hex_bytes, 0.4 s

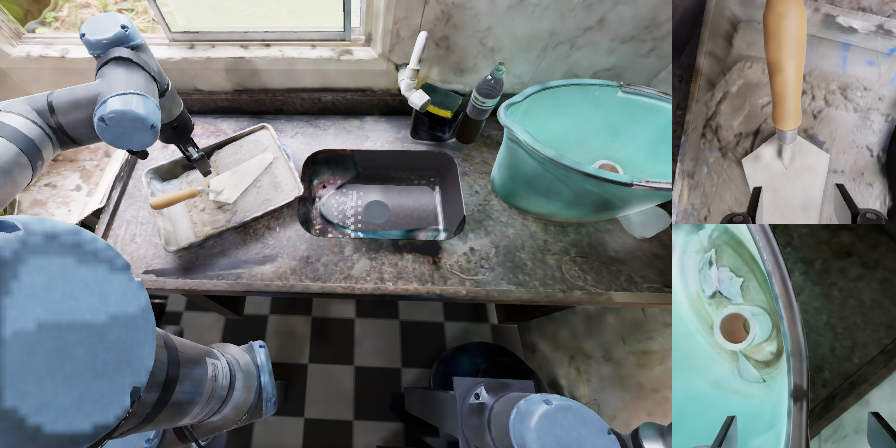R 742 457 483, -13 98 -11, 69 17 71, 87. L -328 590 439, 0 100 0, -66 0 75, 52. Camera 743, -2 90 44, 100 3 0

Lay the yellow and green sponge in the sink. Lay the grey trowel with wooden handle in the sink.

EB563D8346D28A37900017FA7FD7FE80080080066E
